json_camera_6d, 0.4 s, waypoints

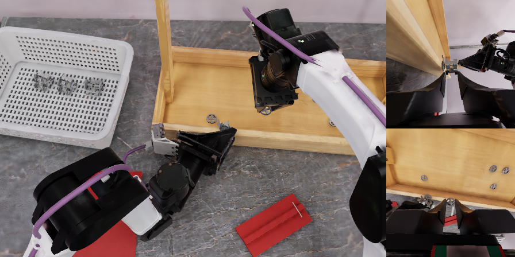R 154 -52 849, -4 10 99, 99 -9 5, 24. L 73 16 860, 47 -76 44, 3 -49 -87, 31. Camera 841, 0 -47 -88
{"right": {"position": [0.154, -0.052, 0.849], "rotation": [-0.096, -0.991, 0.096, 0.994, -0.092, 0.051], "gripper": 0.024}, "left": {"position": [0.073, 0.016, 0.860], "rotation": [-0.882, -0.422, 0.208, 0.028, -0.488, -0.872], "gripper": 0.031}}

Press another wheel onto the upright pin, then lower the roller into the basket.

{"right": {"position": [0.099, -0.050, 0.811], "rotation": [-0.067, -0.995, 0.080, 0.997, -0.065, 0.029], "gripper": 0.000}, "left": {"position": [0.073, 0.016, 0.860], "rotation": [-0.882, -0.422, 0.208, 0.028, -0.489, -0.872], "gripper": 0.000}}
